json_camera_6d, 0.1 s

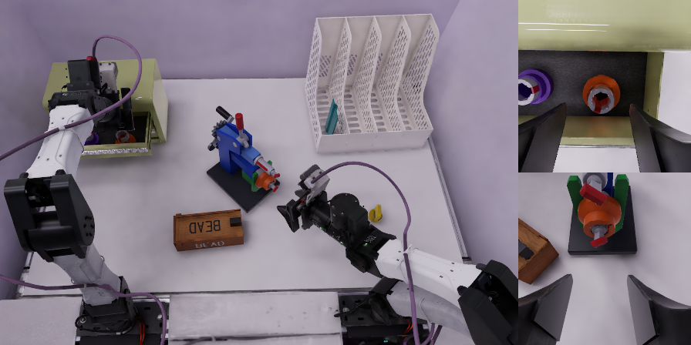R 75 68 931, -67 -46 58, 72 -58 37, 60. L -367 -121 972, -7 -12 99, 100 -8 6, 66. Camera 952, 2 -51 -86
{"right": {"position": [0.075, 0.068, 0.931], "rotation": [-0.166, -0.670, -0.723, 0.725, -0.580, 0.372], "gripper": 0.060}, "left": {"position": [-0.367, -0.121, 0.972], "rotation": [-0.067, -0.990, -0.121, 0.995, -0.075, 0.063], "gripper": 0.066}}

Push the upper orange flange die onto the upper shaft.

{"right": {"position": [0.075, 0.068, 0.931], "rotation": [-0.166, -0.670, -0.723, 0.723, -0.581, 0.373], "gripper": 0.061}, "left": {"position": [-0.364, -0.117, 0.971], "rotation": [-0.071, -0.990, -0.123, 0.995, -0.079, 0.068], "gripper": 0.066}}
